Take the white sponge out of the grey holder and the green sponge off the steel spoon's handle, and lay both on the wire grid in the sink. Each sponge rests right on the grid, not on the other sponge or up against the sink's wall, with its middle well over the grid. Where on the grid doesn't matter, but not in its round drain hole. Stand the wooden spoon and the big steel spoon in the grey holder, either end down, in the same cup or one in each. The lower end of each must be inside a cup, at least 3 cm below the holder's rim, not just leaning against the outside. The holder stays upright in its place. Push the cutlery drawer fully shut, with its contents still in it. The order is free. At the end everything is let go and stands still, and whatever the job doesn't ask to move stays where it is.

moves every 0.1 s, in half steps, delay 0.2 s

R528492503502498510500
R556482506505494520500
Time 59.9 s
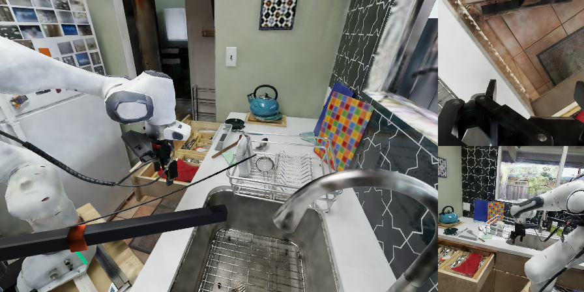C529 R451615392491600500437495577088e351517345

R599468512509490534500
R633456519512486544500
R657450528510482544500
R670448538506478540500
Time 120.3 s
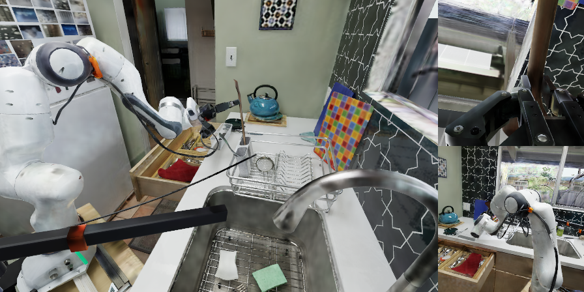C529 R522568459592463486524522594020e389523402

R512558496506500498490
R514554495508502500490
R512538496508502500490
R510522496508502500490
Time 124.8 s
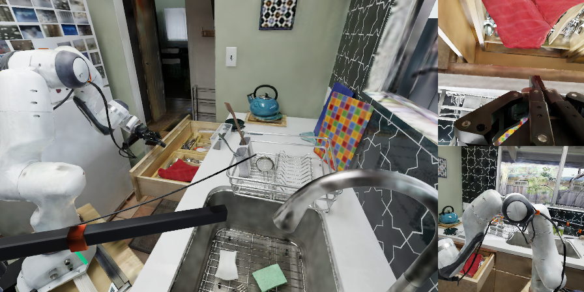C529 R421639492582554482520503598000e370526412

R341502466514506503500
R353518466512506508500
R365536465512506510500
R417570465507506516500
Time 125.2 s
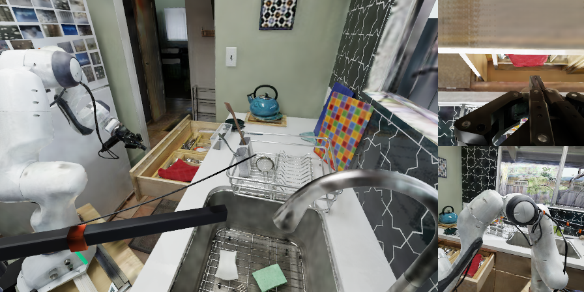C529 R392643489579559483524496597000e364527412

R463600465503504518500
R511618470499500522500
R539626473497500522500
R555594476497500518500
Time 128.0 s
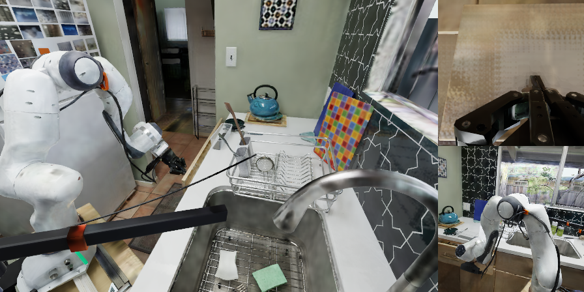C529 R463666463568570479529500596000e387528411

R564502492498490502500
R554504496498490502500
R548506498498490502500
R546506498498490502500
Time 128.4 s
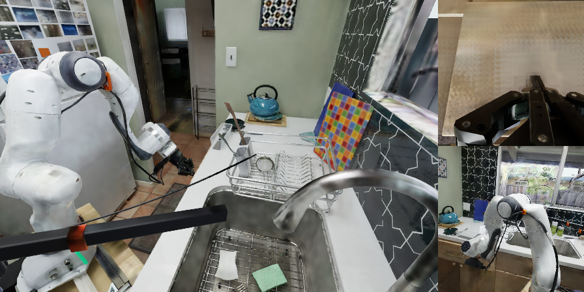C529 R473665460568570480529499596000e390528410

R546504498498490502500
R548504496498490502500
R550502496498492502500
R540502498498492502500
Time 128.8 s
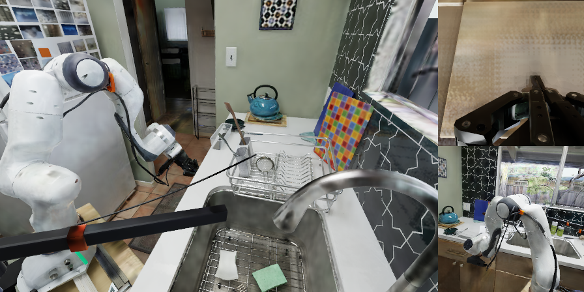C529 R479666459568570480529500596000e392529411

R528502501498492502500
R516502503498492502500
R516500501498492500500
R516500501498492500500
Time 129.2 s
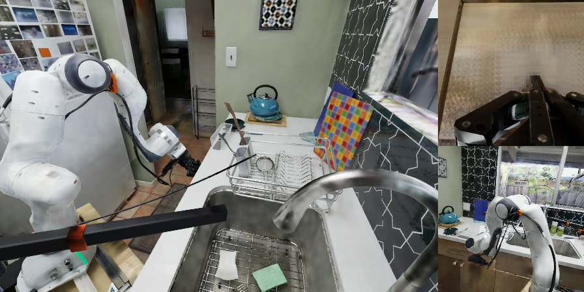C529 R482666458568571480529499596000e394530411

R516498501498492500500
R516498499498494500500
R514496497
R514496495
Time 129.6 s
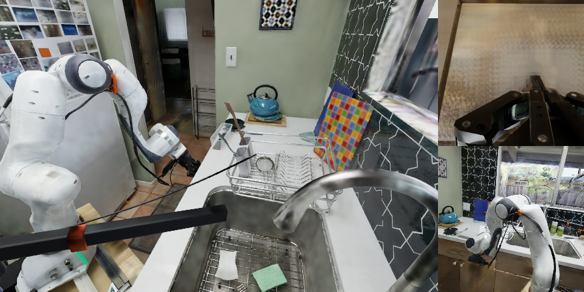C529 R482667459567572482526500597000e394530411

R514496495
R514496495
R514494495
R514494495
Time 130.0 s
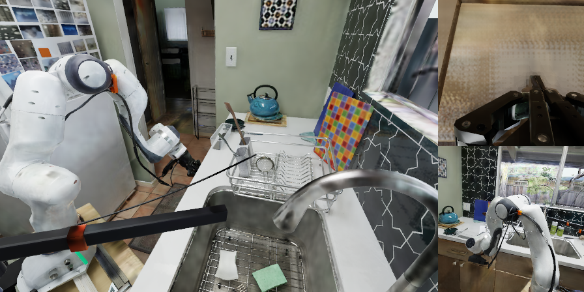C529 R482667459567572482525500597000e394530411

R490492500
R464488507
R432468513498500498540
R399448518498500498540
R369422517500500498540
R348402508500502500540
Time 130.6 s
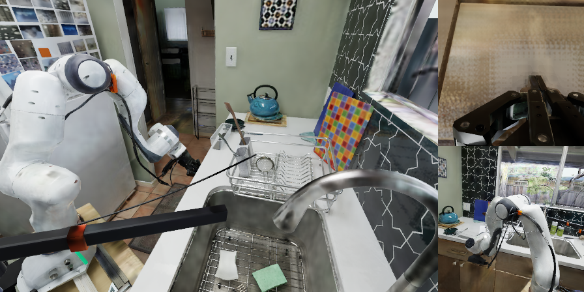C529 R480665461569571483524500597013e392529410

R356402493500502502540
R369410483500504504540
R405440474498504506540
R433466469498502506536
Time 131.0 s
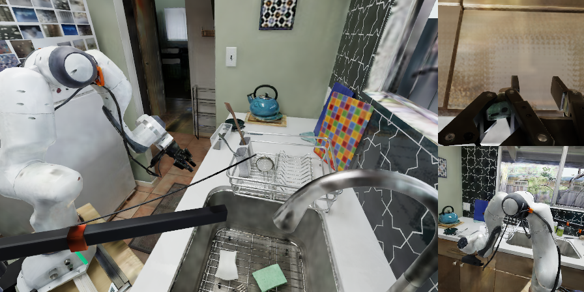C529 R463651467570569484524499597057e385523403

R453486470496502506527
R459496472496504504517
R461500475496504504507
R463498477
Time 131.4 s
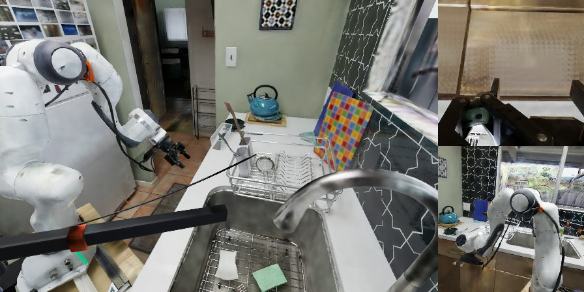C529 R461649466570570484524499597088e383520398

R467496483
R476492489
R486492495
R494496498
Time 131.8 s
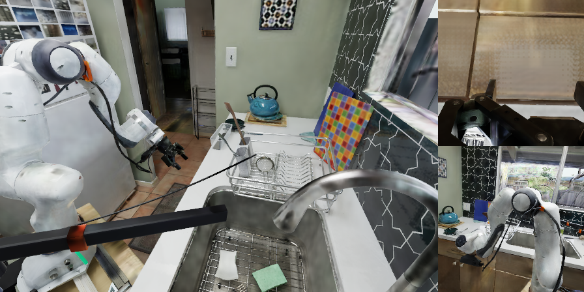C529 R456649463568571482525501597088e382519396

R500500500
R504502502
R504504502
R504504502
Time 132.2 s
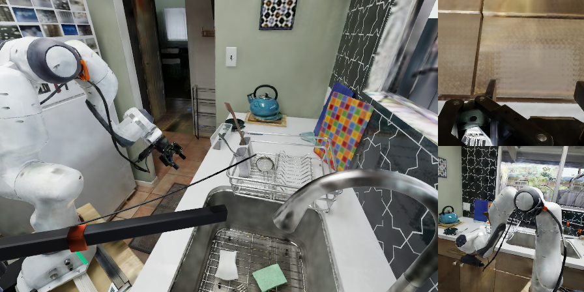C529 R455648463568571482525501597088e382518395

R504504502
R504504502
R504504502
R504504502
R504504502
R504504502
R504502502
R504502504
R504500504
R504498504
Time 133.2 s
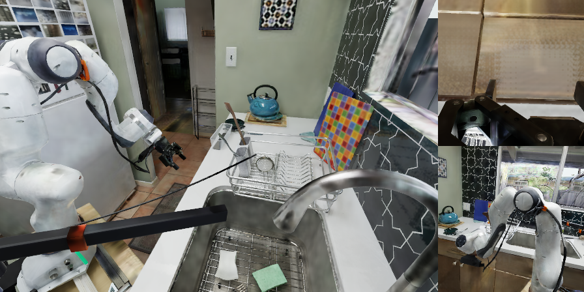C529 R455649462568571482525501597088e382518395

R504498506
R502500504
hold
hold
hold
